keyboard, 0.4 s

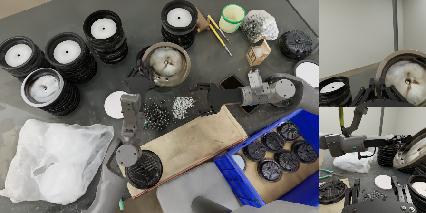R 100 571 214, -99 -1 -10, -10 -12 99, 61. L -53 511 303, 14 -23 96, 99 2 -14, 11. Camera 790, -1 95 32, 100 1 0

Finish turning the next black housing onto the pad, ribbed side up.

R> d7 r10 w11 k7 e3 L> d3 r9 s10 i5 q1 l1 x11
